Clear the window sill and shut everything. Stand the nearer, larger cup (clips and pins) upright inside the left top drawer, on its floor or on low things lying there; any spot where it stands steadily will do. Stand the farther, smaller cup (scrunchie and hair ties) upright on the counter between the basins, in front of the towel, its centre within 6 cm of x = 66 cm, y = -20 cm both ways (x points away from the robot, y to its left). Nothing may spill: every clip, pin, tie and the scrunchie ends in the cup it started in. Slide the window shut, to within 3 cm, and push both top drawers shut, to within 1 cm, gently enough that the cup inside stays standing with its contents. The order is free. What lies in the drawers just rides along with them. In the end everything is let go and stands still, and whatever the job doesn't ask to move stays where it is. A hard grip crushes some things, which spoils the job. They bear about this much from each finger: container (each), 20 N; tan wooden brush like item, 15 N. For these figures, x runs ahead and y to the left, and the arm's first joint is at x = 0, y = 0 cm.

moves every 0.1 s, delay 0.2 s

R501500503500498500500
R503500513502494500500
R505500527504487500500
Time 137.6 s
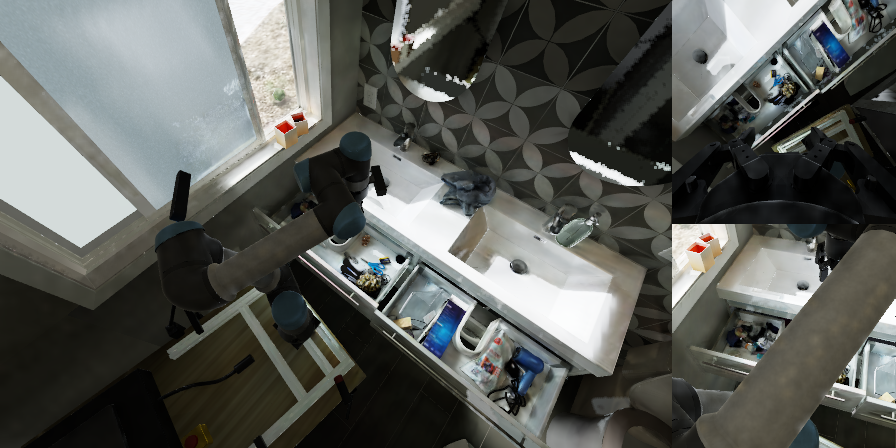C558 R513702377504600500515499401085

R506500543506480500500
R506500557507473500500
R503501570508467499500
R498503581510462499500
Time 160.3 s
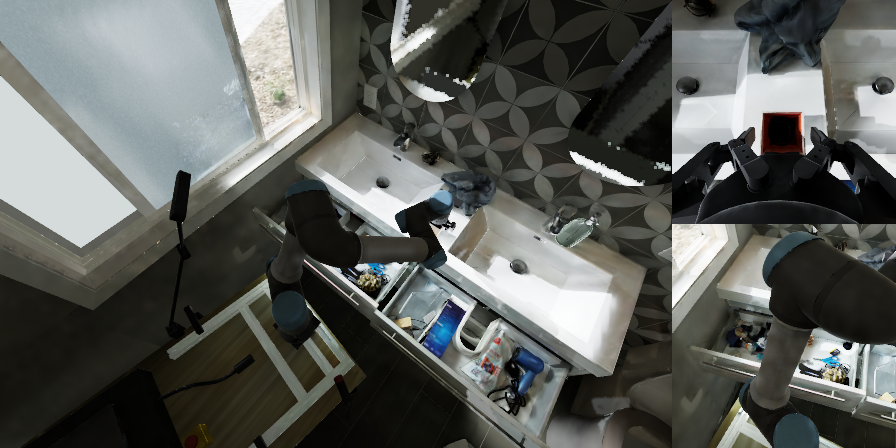C558 R603765409526592531576500435085

R487454485
R480449475
R484464480
R493483492
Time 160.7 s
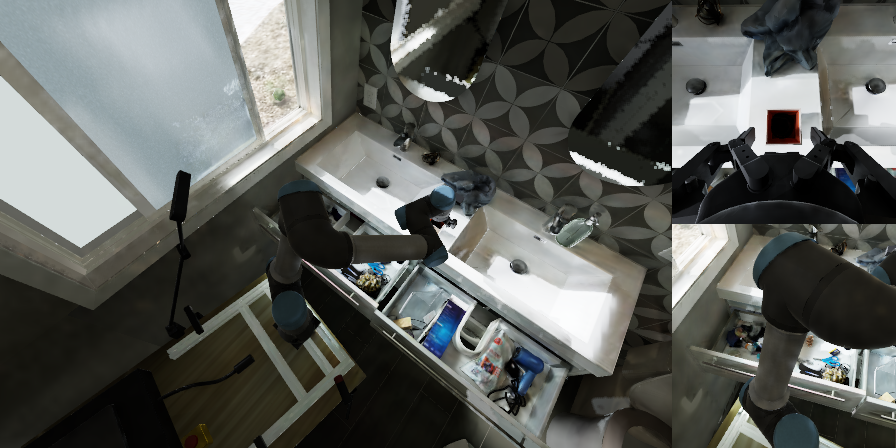C558 R600754406525592530576500435085

R500497500
R500497500
R500497500
R500498500
R500498500
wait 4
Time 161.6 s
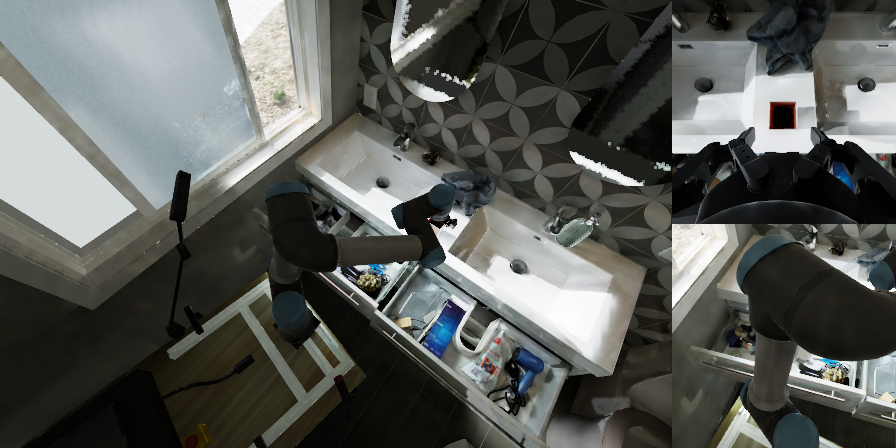C558 R597748402526592531576500435085

R499502492
R495511468497501500500
R487523435493502501500
R474536406489502503500
R459545388487502505500
R441553382487501507500
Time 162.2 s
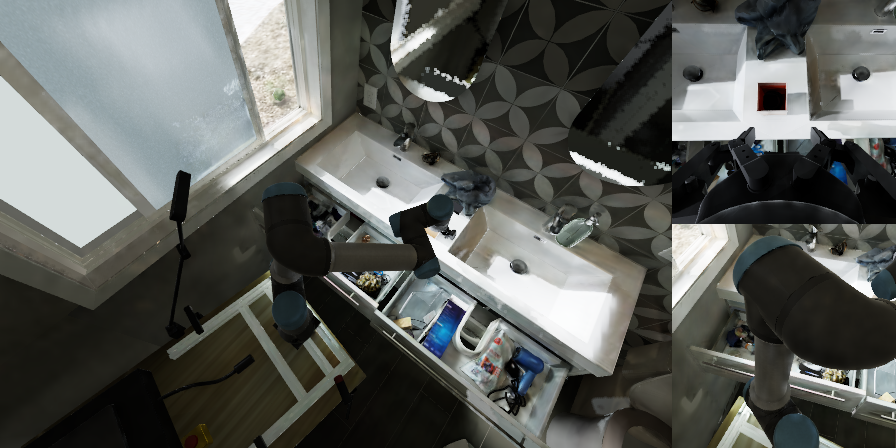C558 R594753387526593525575497434085

R424558385487501509500
R412560398489500510500
R406559416490500511500
R408555436493500511500
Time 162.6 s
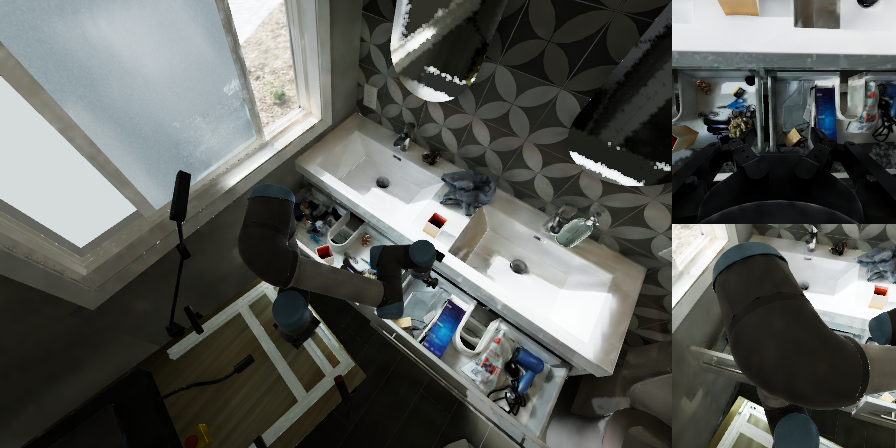C558 R571773345517598510575494434085

R417548455495500510500
R434537472497499508500
R458523486498499505500
R481510495
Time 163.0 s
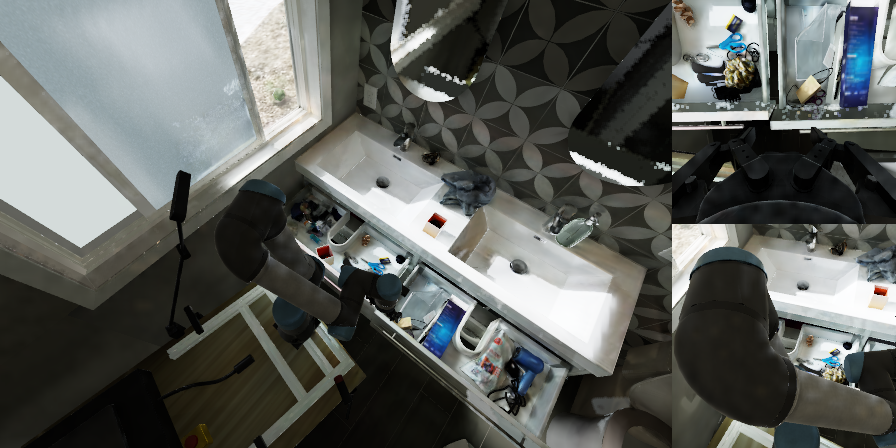C558 R539792323503600501575498434085

R495503499
hold
R499502500
R499502500
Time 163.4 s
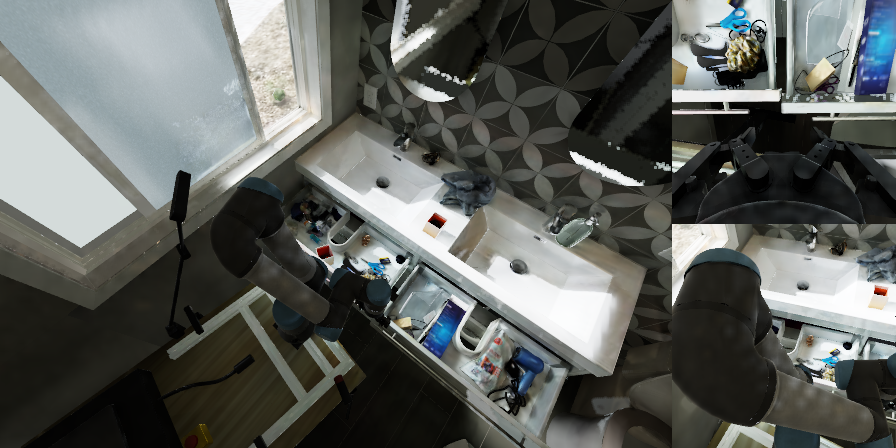C558 R532796320501600500576499435085

R499502500
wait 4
R499506501
R498512501
R498516501500500501500
